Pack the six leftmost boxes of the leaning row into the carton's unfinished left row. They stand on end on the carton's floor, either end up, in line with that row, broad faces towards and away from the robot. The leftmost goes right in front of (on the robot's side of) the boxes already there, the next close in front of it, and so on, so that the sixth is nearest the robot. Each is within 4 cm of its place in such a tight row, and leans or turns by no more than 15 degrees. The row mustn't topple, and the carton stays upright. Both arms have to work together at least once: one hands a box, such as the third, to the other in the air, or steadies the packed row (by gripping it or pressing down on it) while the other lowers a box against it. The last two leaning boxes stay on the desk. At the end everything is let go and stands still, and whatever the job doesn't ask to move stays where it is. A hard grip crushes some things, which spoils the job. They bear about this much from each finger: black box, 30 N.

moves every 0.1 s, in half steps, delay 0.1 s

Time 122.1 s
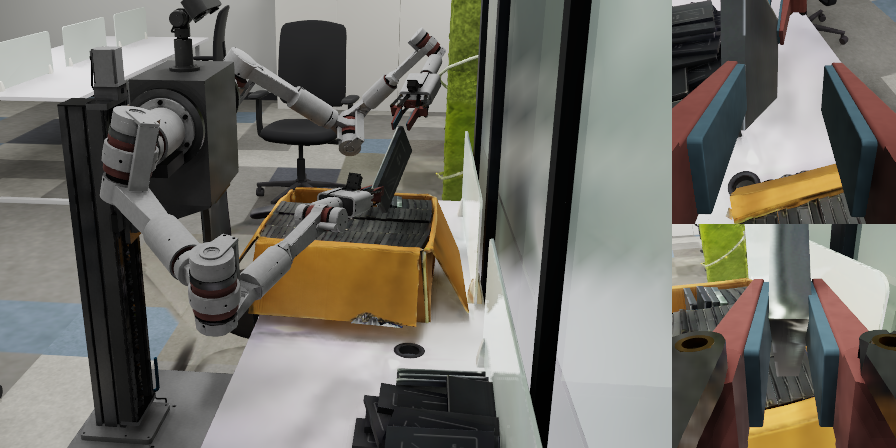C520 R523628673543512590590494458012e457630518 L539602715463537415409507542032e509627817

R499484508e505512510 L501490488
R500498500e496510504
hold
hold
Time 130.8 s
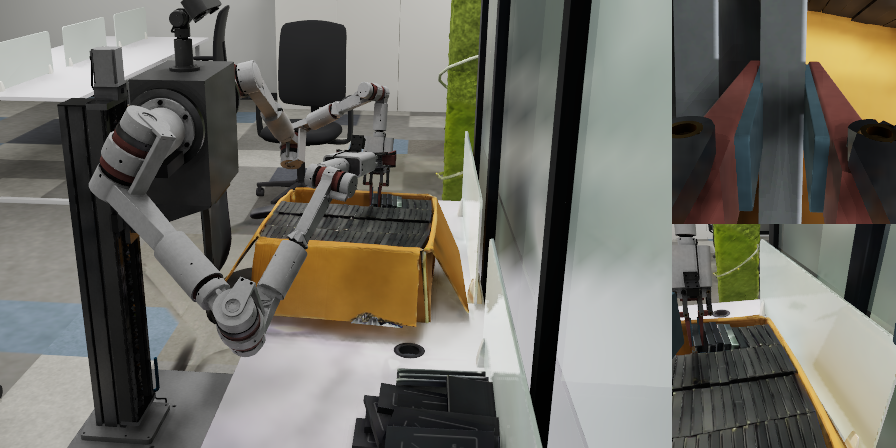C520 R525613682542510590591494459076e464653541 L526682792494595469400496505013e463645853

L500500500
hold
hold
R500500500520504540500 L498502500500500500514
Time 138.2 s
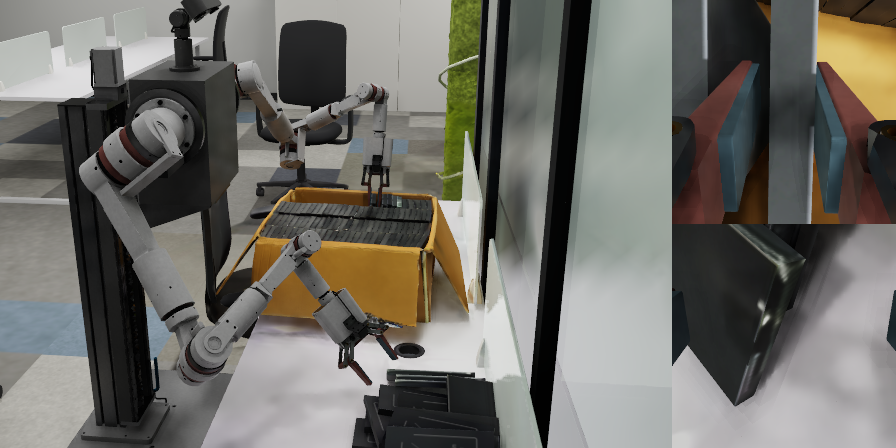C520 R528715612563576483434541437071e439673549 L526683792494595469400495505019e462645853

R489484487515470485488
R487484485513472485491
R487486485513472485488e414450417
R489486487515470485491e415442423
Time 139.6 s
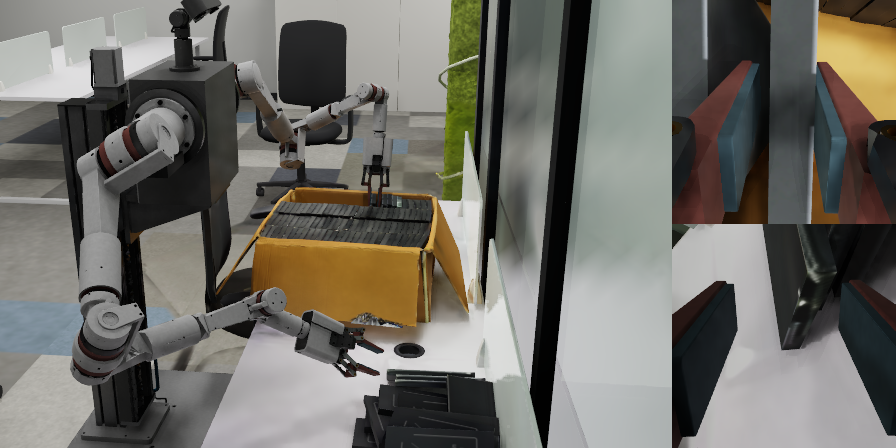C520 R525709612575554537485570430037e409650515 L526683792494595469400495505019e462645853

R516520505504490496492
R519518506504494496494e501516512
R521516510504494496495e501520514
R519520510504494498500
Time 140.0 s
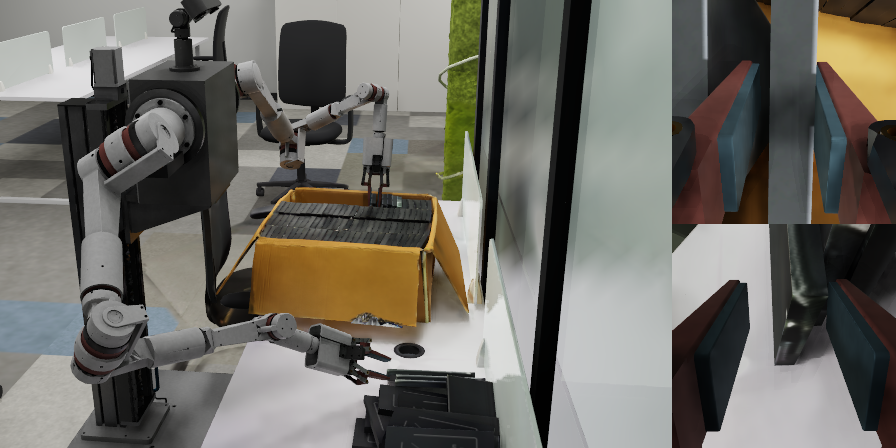C520 R529713613575550543491572431031e411649514 L526683792494595469400495505019e462645853

R519516510502494498500
R512508505500498498494
R504502502500500500494e497508506
R500500500500500500488
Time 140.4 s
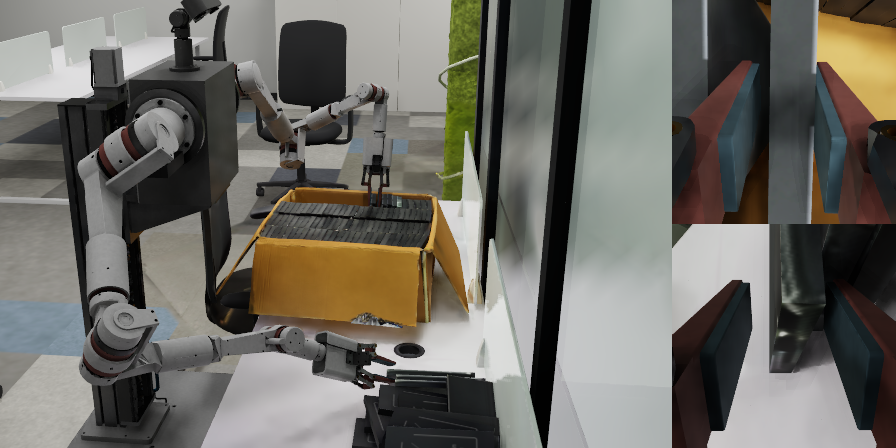C520 R531714614574549546494573432026e413651515 L526683792494595469400495505019e462645853

R500502500500500500488
R500502500500500500488
R500500500500500500491
R498500500500500500493
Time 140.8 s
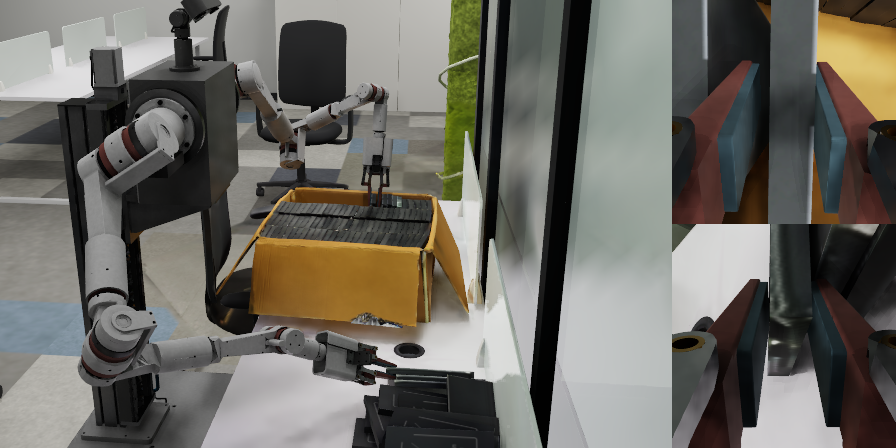C520 R531714614574549546494574432014e412651516 L526683792494595469400495505019e462645853

R500500500500500500494
R500500500500500500495
R500502500500500500495
R500502500500500500495
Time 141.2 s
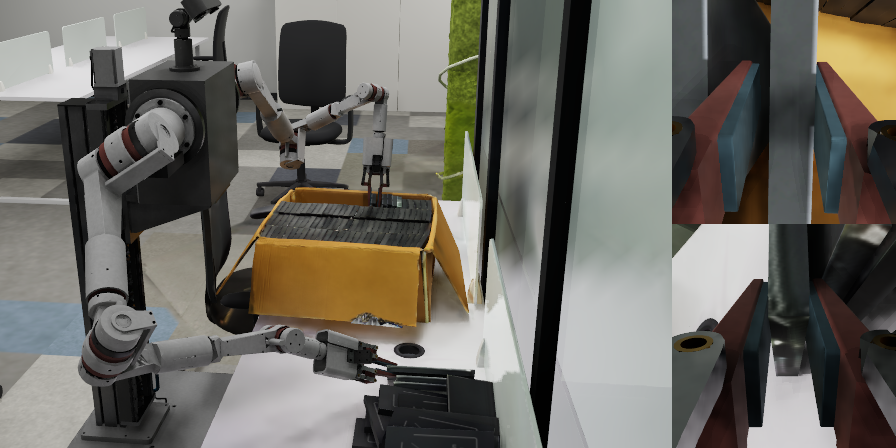C520 R532714614575548546494574433013e412651516 L526683792494595469400495505019e462645853

R500496498500500500504 L500498500
R500492498 L502492500
R500476500 L506478499
R500462500 L508466499
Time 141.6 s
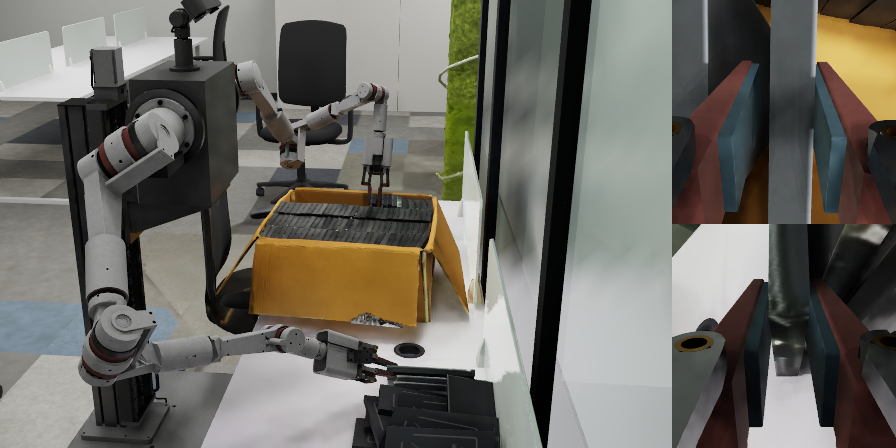C520 R531713614574549546493573432013e412651515 L526681792494595469400495505019e464644853

R499430510497496494500 L515438489496502500500
R500404520497492488500e495486490 L520416480494502501500
R497402538494486480500e498494496 L520416456484504499500
R498412548492482477500 L516424434476508502500
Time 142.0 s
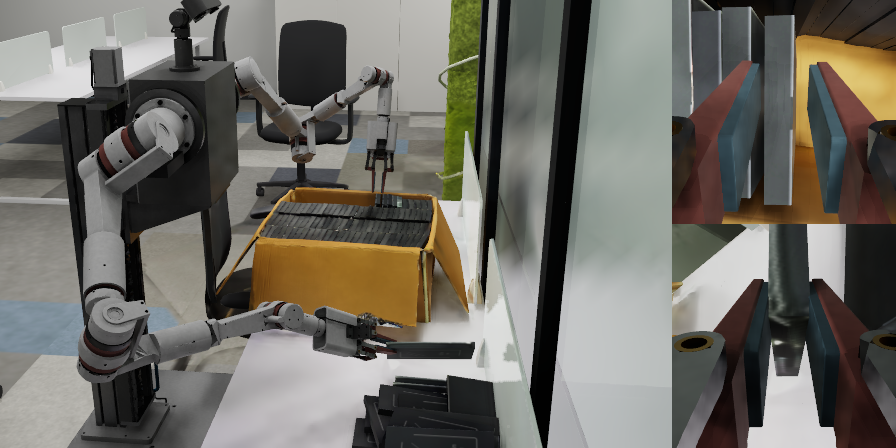C520 R531696618575544549504571430013e413648513 L529666787493593463400495507019e472640851

R493424555492478475500 L514432427474510502500
R495426553492478473500 L514434427474510502500
R493430553490480475500 L512436429474510502504
R495430555490480475500e522502504 L512436429474510502500
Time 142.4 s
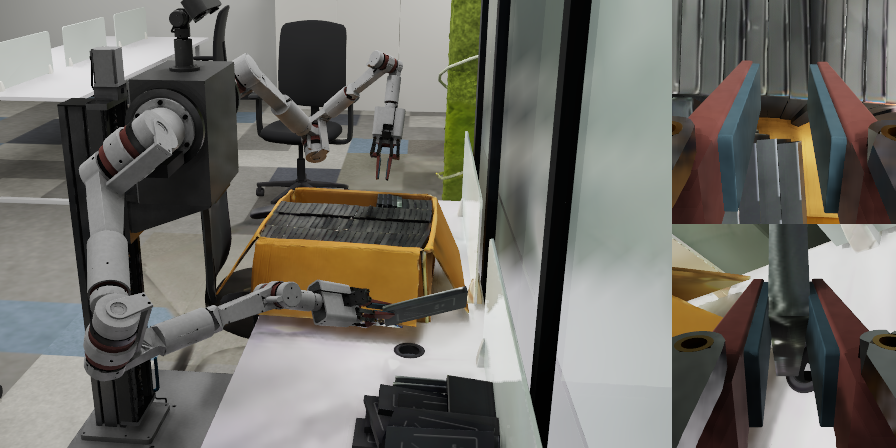C520 R529681630574535557528562427013e417646513 L531652772487584447401494516019e481639845

R495428557492478473500e524502504 L512436429474510502506
R493430555492478475500 L512436427474508502505
R493430555490478475500 L510436427474508502506
R493428555490478473500 L510436427474510504505
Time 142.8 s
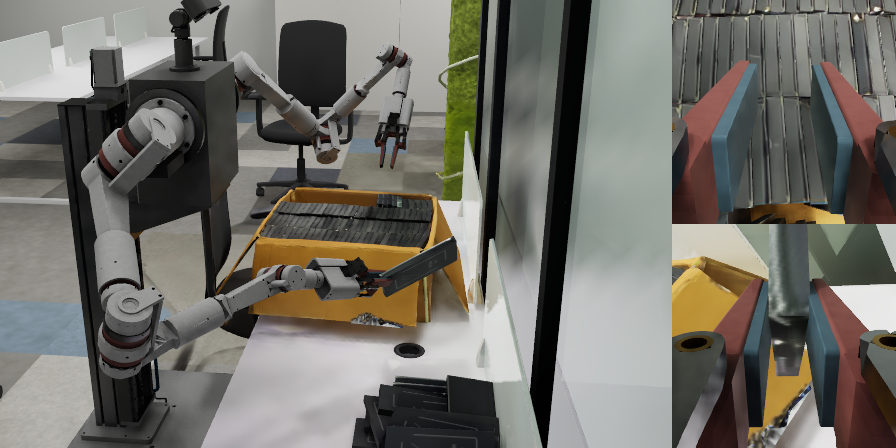C520 R528667641570526567551548428013e423645513 L533639757481572433403496523022e489638837

R495428555492478473500e543492504 L512436429474510504506
R495428555492478475500e547492508 L510436429474510502505
R493428555492480477500 L510438427474510502506
R495426555492480473500 L510438427474510502506
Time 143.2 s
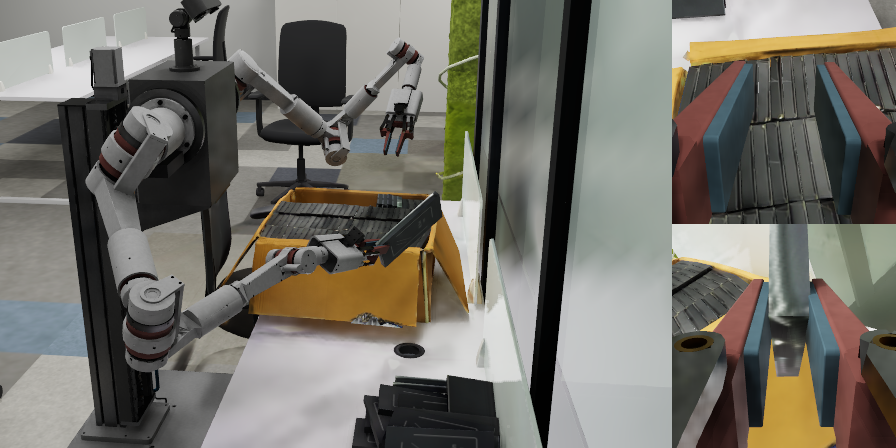C520 R526652652563518576570531435013e435640513 L535626742474557422405498530025e497638827

R493428557492478473500 L508436429474510502506
R493428555490478475500 L508436429474510504505
R493428555490478473500e571458510 L510436429474510504506
R493426557490478473500e562472519 L510436427474510502505
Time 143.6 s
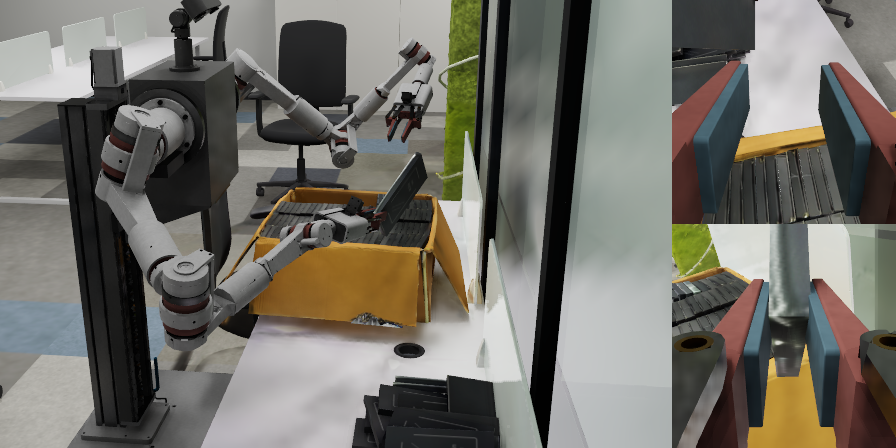C520 R524637664552512584584510447013e449633515 L538613727467541415407502537029e503638815

R493428555492478475500 L508436427474510502506
R493428555492478475500 L508436429474510502505
R497458532497488488500 L504464459486506501505
R499486510e507512511 L501490488
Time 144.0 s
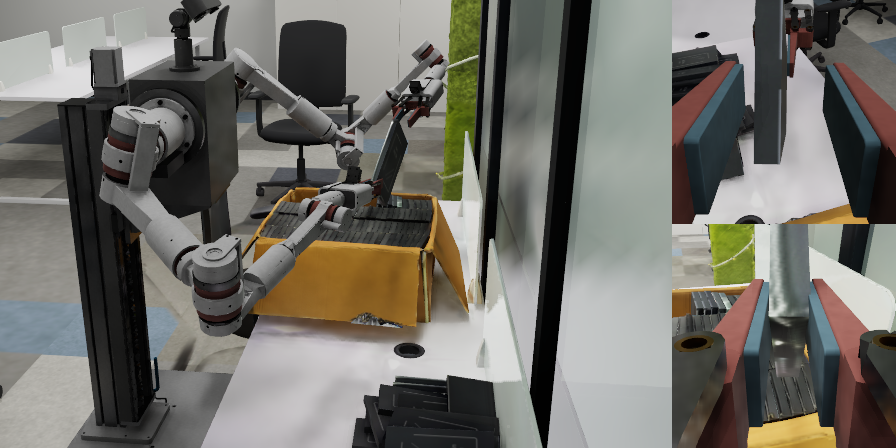C520 R523625674542510590591493459013e458631519 L539601713461526411409508542032e507637805

Re496510504
hold
hold
hold
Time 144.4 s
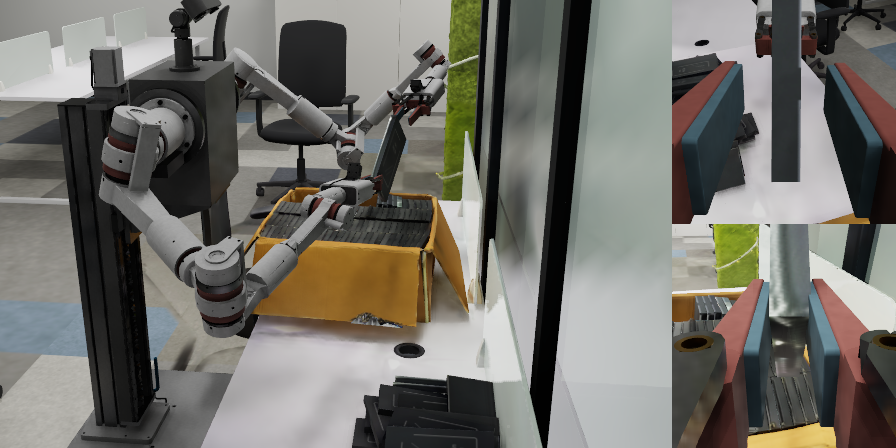C520 R523626674542510590591493459013e459632520 L539601713461526411409508542033e508637804

R503490510
R506484518 L500500500
R506480522e513536533 L500498500
R508480521e511546537
R503486514
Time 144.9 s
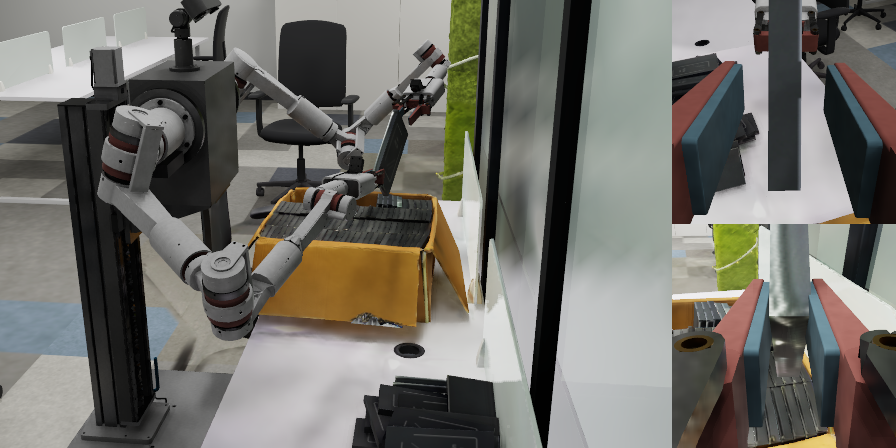C520 R524622678542510590591494459013e462636524 L539601713461526411409508542033e508637804

R503488514 L498500500500500500494
R505486516e509534533 L498500500500500500494
R506482518e508544541 L500498500500500500494
R506484518 L500498500500500500495
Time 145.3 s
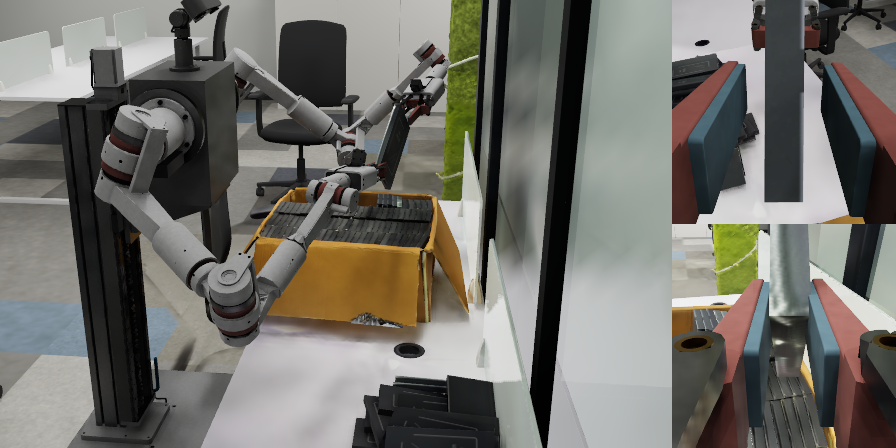C520 R526620681542510590591494459013e463642530 L539601713461526411409508542029e508637804

R505484516
R503492508e499534530
R500496504e492534525 L500500500500500500494
L500500500500500500494
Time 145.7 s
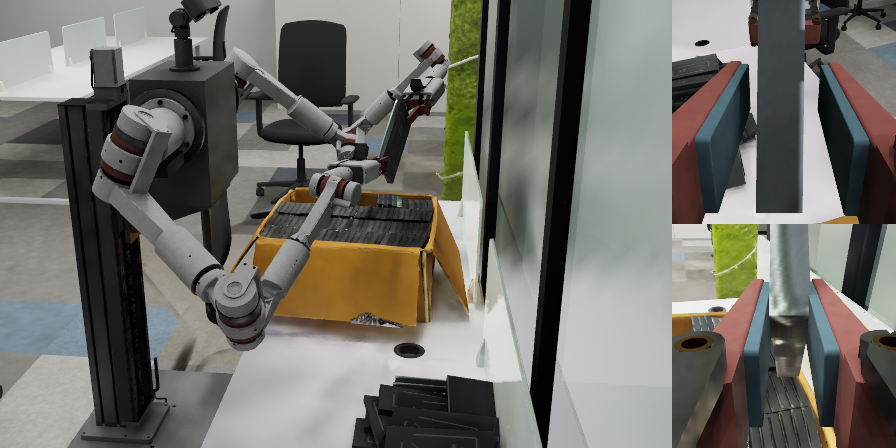C520 R526618682542510590591493459013e464646535 L539601713461526411409508542027e508637804

L500500500500500500488
L500500500500500500488
L500500498500500500488
L500500500500500500492
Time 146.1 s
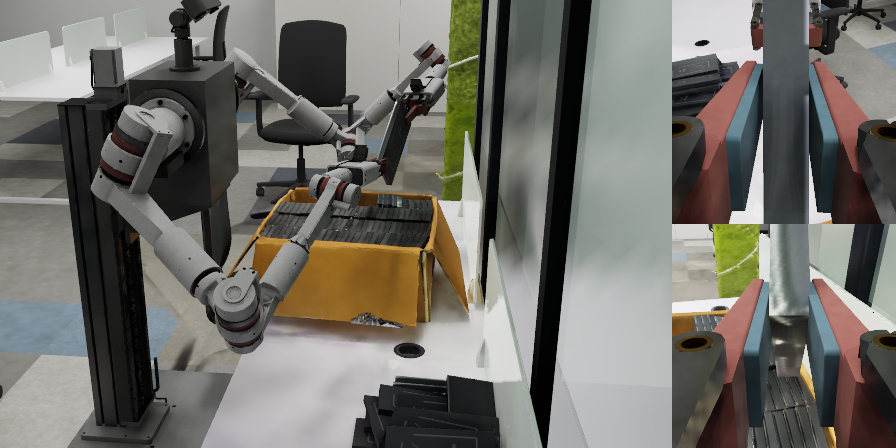C520 R526618683542510590591494459013e464648536 L539601713461526411409508542013e508637804

L500500500500500500495
L500500500500500500495
L500500500500500500495
R500500500500500500522 L500500500500500500504
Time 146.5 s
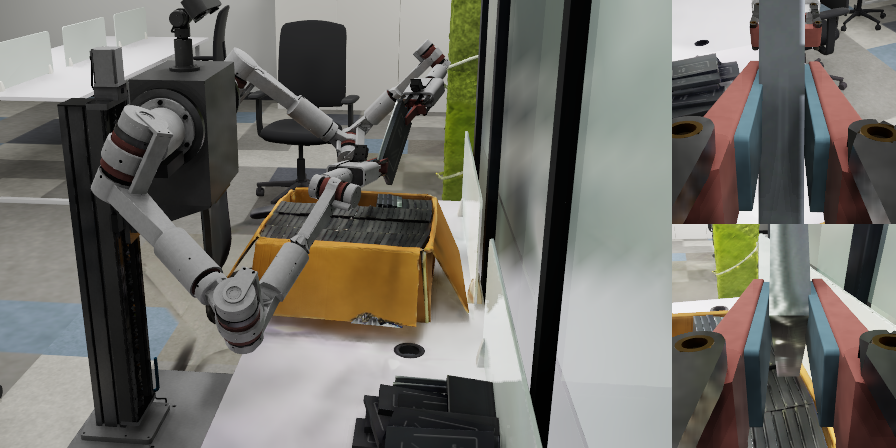C520 R526618683542510590591494459012e464648536 L539601713461526411409507542013e508637804

R500500500500500500522
R500500500500500500516
hold
hold
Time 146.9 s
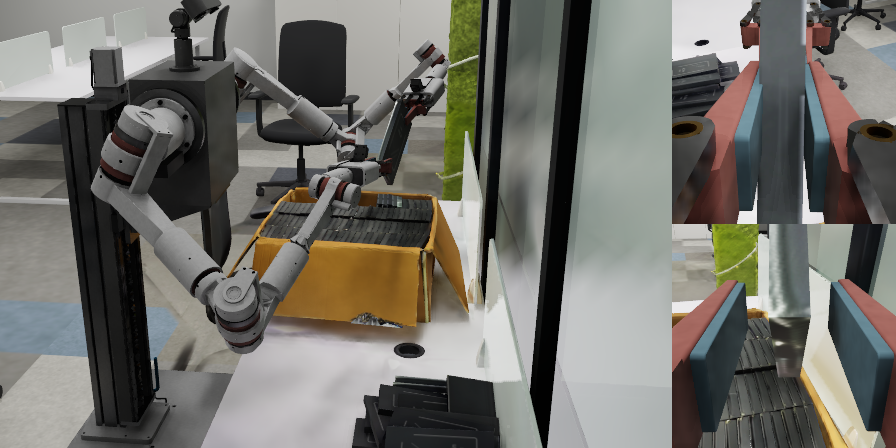C520 R526618683542510590591494459033e464648536 L539601713461526411409507542013e508637804

hold
hold
R491480495500500500540 L510478523
R485458487500500500540 L520458548
R491468491500500498534e501508512 L515468535
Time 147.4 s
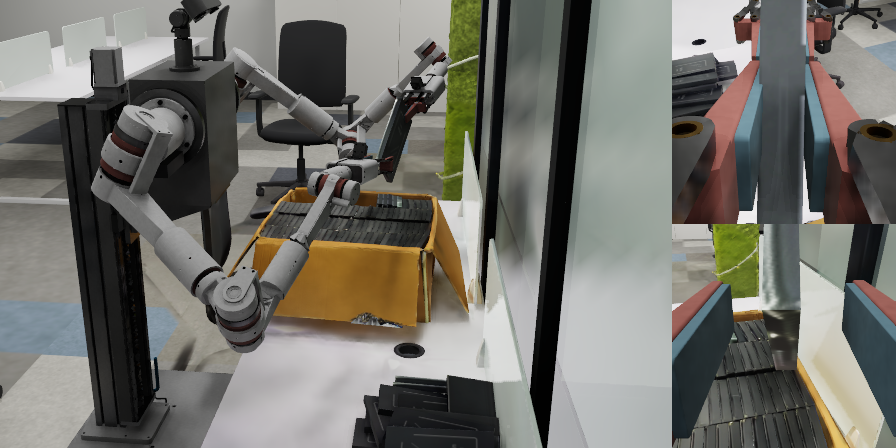C520 R525614682542510590591494459062e464648536 L541597718461526412410507542013e509634805

R500490498500500498516e497518514 L505490510
R500500502500500502505
hold
hold
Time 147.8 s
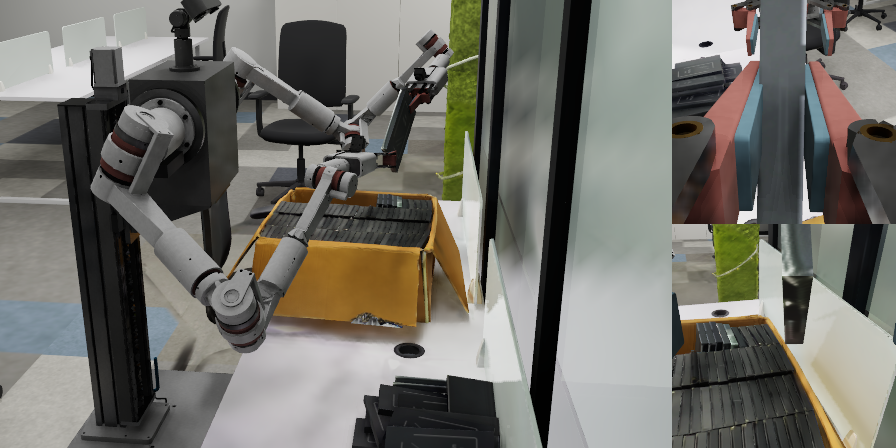C520 R525613681542510590591494459076e464648537 L542595720462526411409508541013e510632808

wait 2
L498510518504498500500e495502512
L488536569516492499500e479506552
L476568631534484497500e455508600
L458590678550478496500e432502637
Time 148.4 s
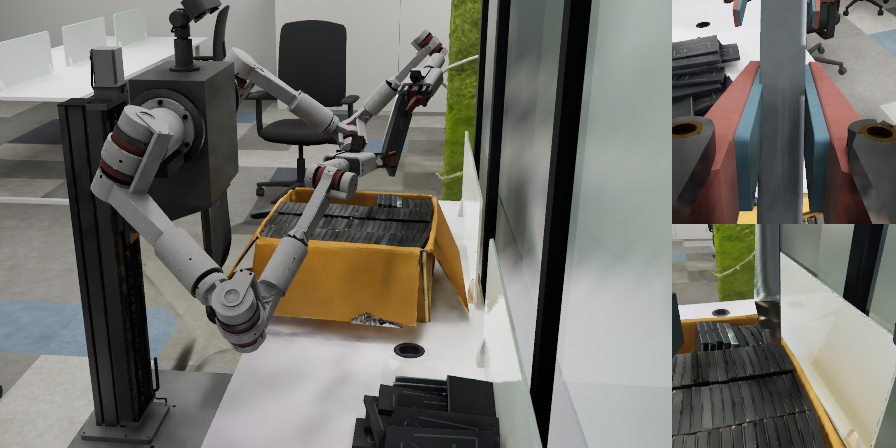C520 R525613681542510590591494459076e464648537 L538603733466538414407504538013e504632818

L438598706562472496500e411490653
L419596716570470496500e395474654
L410580707572472496500e392458640
L412560683568474498500e402448615
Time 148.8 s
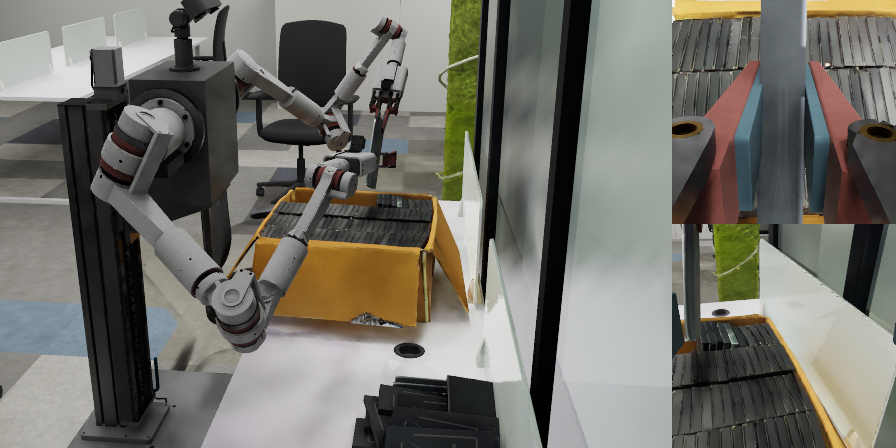C520 R525613681542510590591494459076e464648537 L525621772481572433402494520013e489629843

L426536641556478499500e421450583
L453518584534488499500e452464548
L483506534514496501500e482484518
L497502506
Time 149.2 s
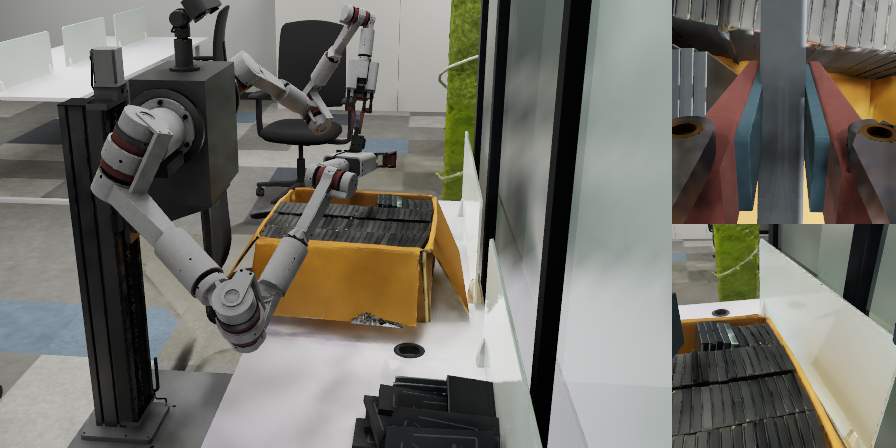C520 R525613681542510590591494459076e464648537 L512628797489591460401490505013e475621859

hold
hold
hold
L510520495498498500500e494512501
L530574481496498500500e478538498
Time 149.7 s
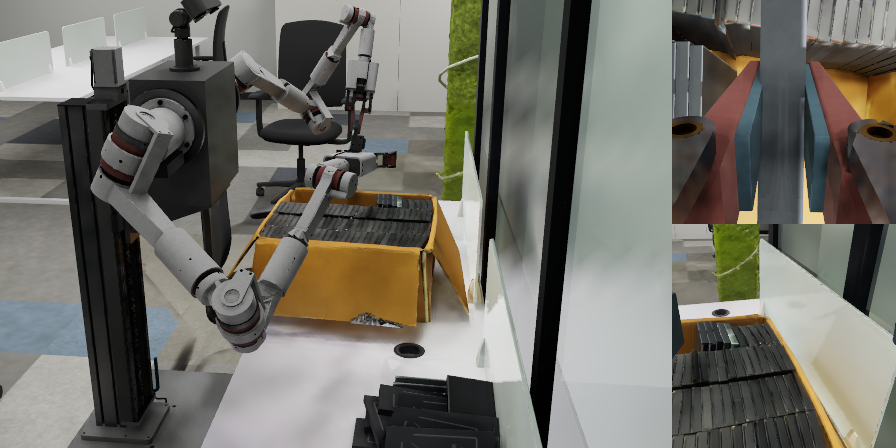C520 R525613681542510590591494459076e464648537 L512628797489591460401489504013e474622860

L547642470494498503500e459568496
L544696472498498502500e441584493
L525714484502500500500e429584494
L503690494504502498500e431568496
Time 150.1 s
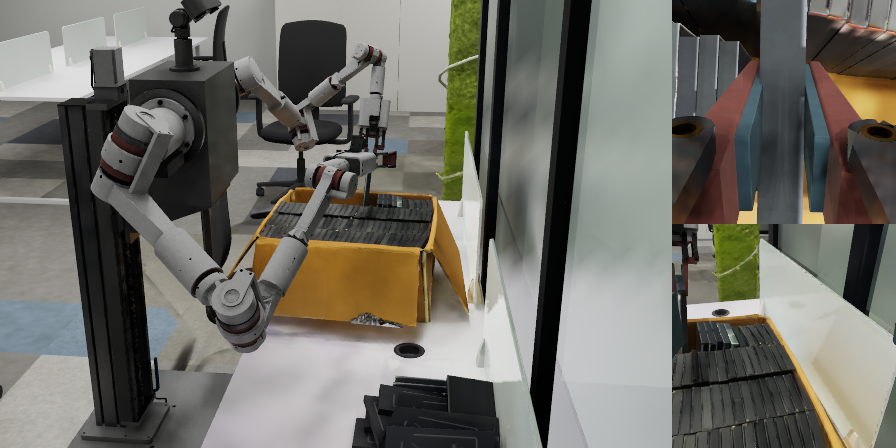C520 R525613681542510590591494459076e464648537 L523665792491590458400492503013e465635859

L492626501504502500500e451540496
L490552501e482516498
L496510500
hold
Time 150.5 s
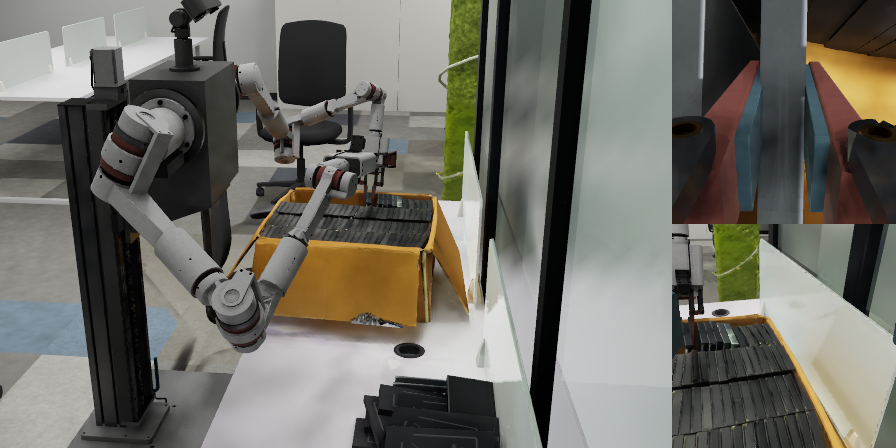C520 R525613681542510590591494459076e464648537 L522681791491591459400492504013e457642858

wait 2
L502500500500502498500
L504502500
L504504500500500496500
L504504498
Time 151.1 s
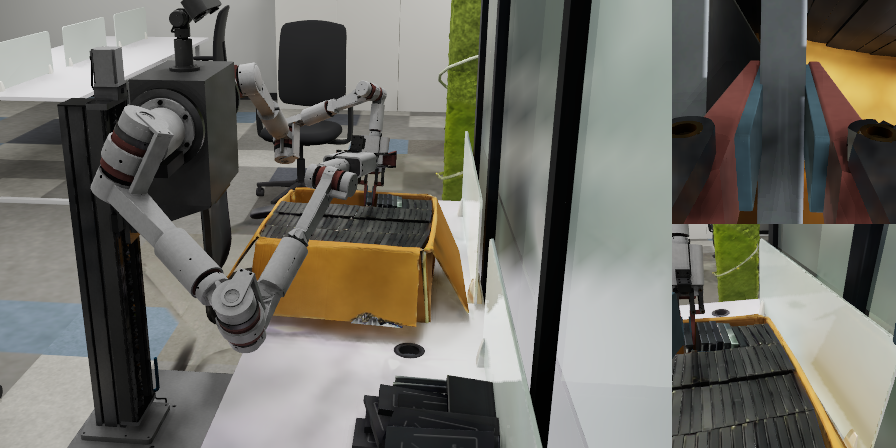C520 R525613681542510590591494459076e464648537 L522681792492591459400493504013e457642858

L502502500
L502502500
L502504500
L500506500
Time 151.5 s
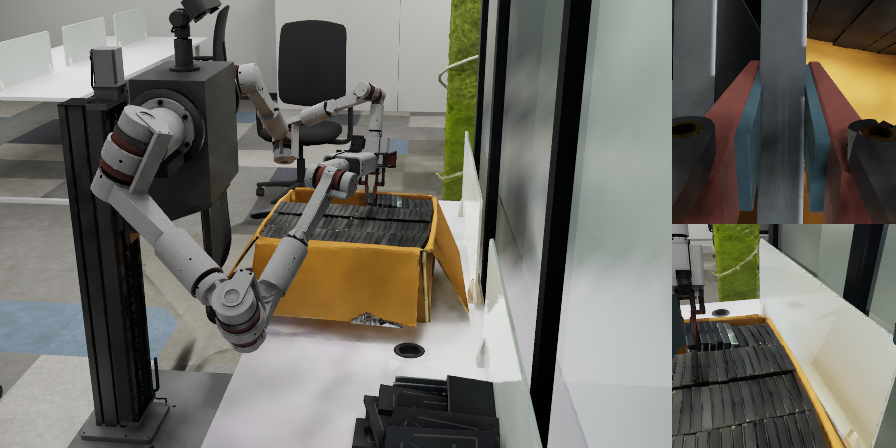C520 R525613681542510590591494459076e464648537 L523682791493591459400494504013e456642858

L500506500
L500504498
L500504500
L500504500
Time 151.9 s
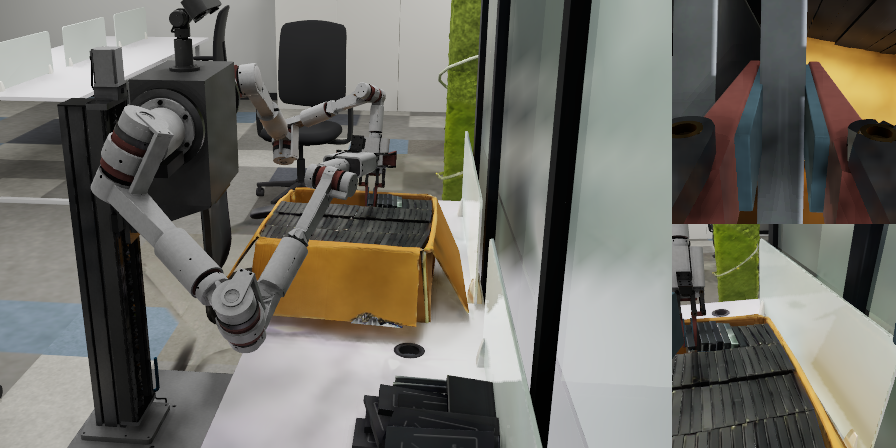C520 R525613681542510590591494459076e464648537 L523683791493591459400494504013e456643858

L500506500
L500506500
L500500500
L500500500
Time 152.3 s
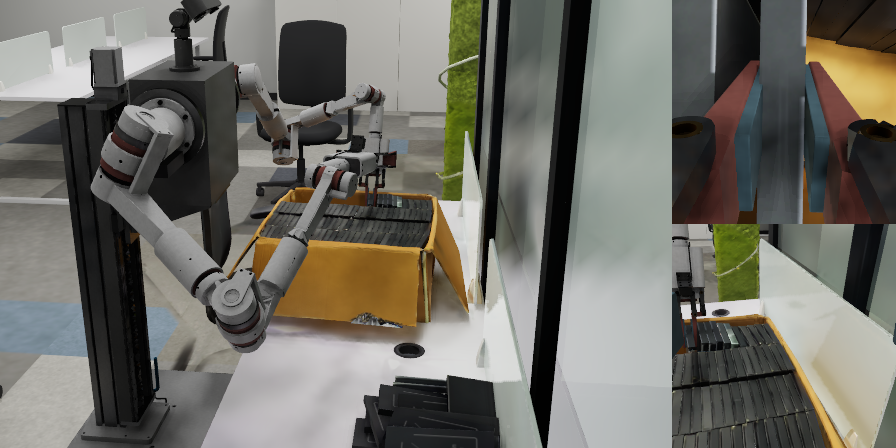C520 R525613681542510590591494459076e464648537 L523683792493591459400495504013e456643858

L500500500
L500498500
L498496500
L498498502
L498500502500500500514
L498500500500500500506
L498496500
L502492500
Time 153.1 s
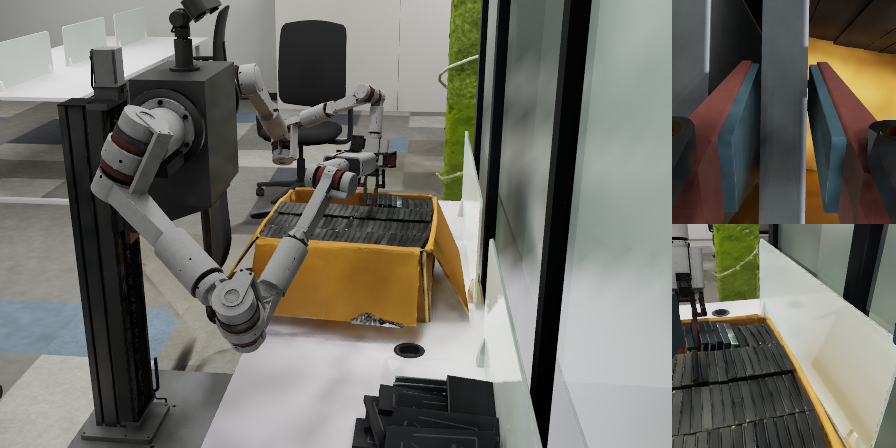C520 R525613681542510590591494459076e464648537 L523683791493591459400494504019e456643858

L506478499
L508466499
L512444499
L514426499
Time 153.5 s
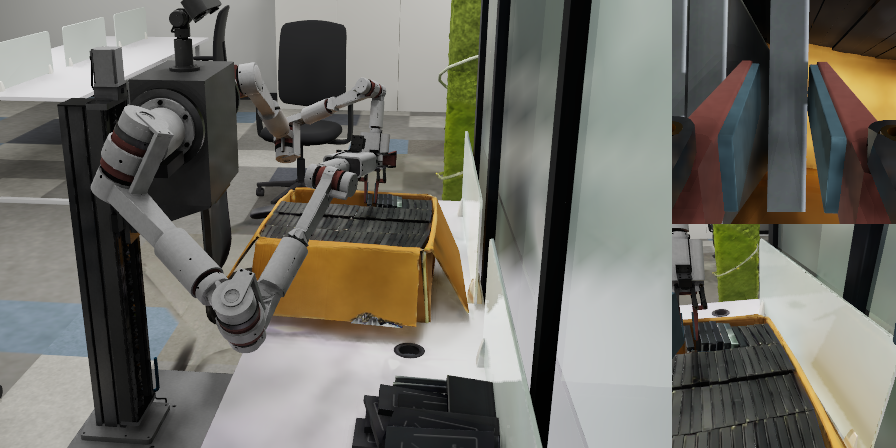C520 R525613681542510590591494459076e464648537 L523677791493591458400494504019e458640858

L502412502500500498521
L488408503500500498521
L476410504500500498536
L468414505500500498524
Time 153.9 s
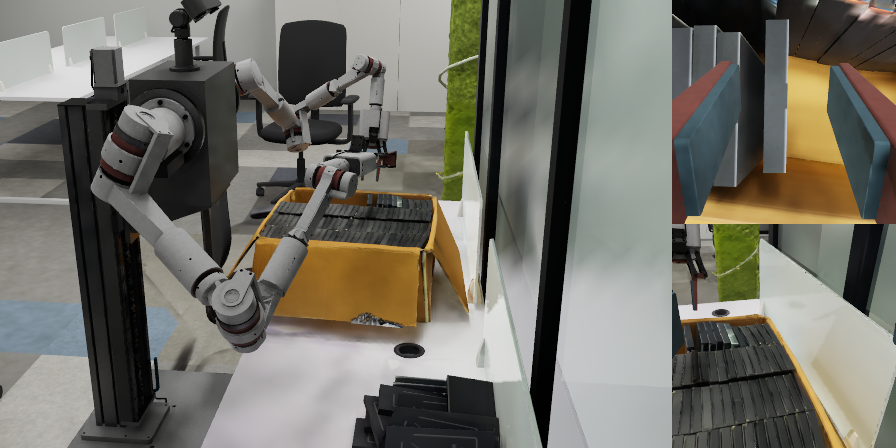C520 R525613681542510590591494459076e464648537 L521657791492590458400494504044e463632861

L482450506502500498515
L498486504
hold
hold
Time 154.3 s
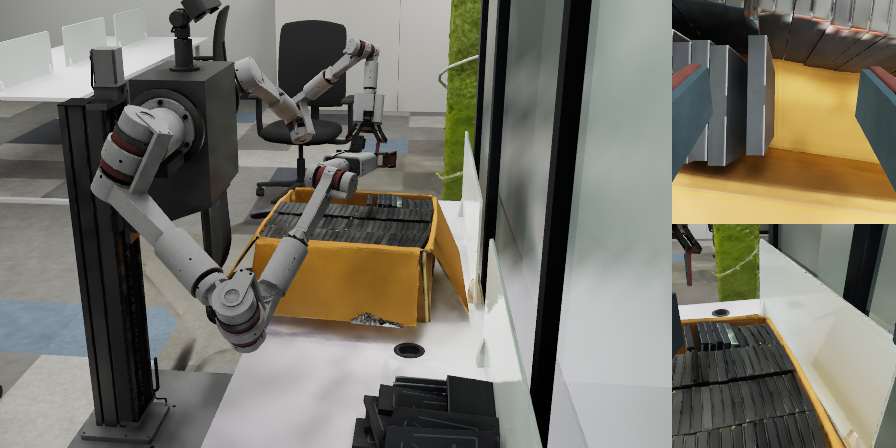C520 R525613681542510590591494459076e464648537 L519650792494591459400495504056e464627863

hold
hold
hold
hold
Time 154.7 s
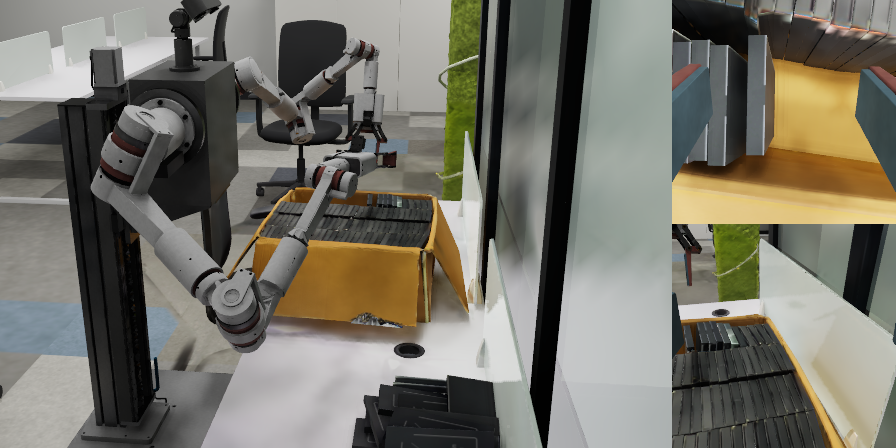C520 R525613681542510590591494459076e464648537 L519650792494591459400495504056e464627863

hold
hold
hold
hold
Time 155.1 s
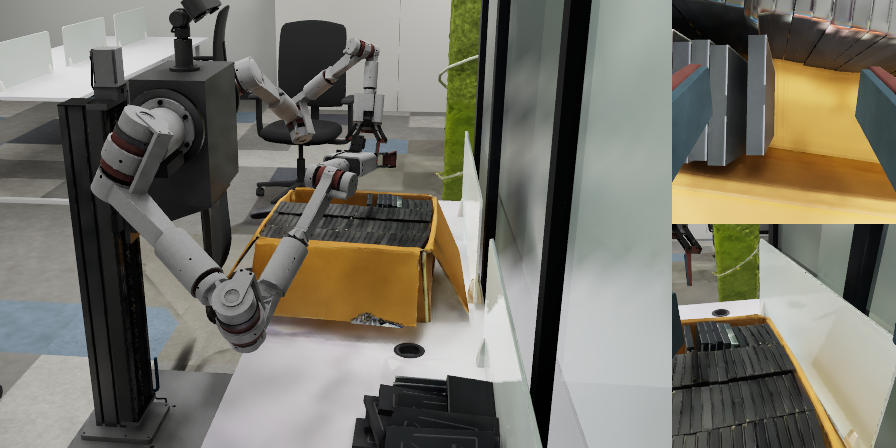C520 R525613681542510590591494459076e464648537 L519650792494591459400495504056e464627863

hold
hold
hold
hold
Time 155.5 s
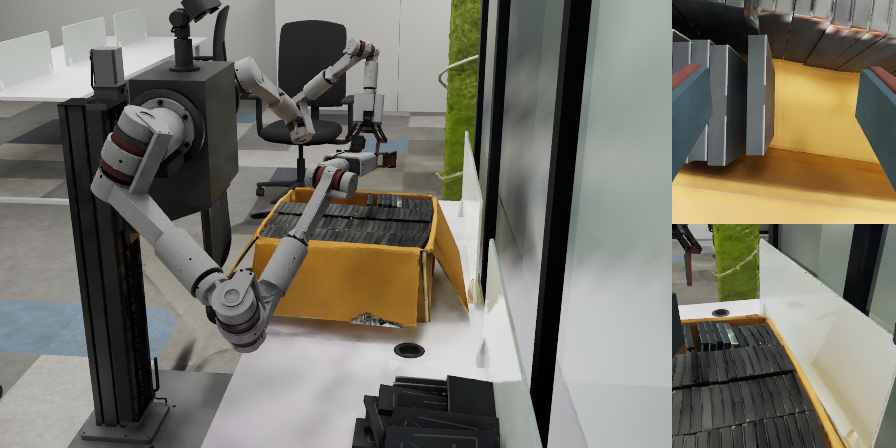C520 R525613681542510590591494459076e464648537 L519650792494591459400495504056e464627863

done
